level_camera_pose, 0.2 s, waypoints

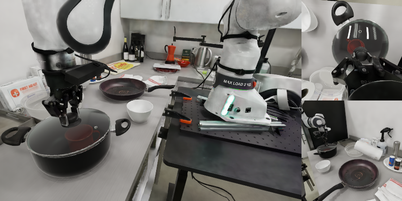R -241 284 396, 2 100 -1, -22 0 -98, 46. Camera 432, 3 46 89, 100 -7 0
R440571349502600499478500402046

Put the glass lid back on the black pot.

R439572349500600499478499403006
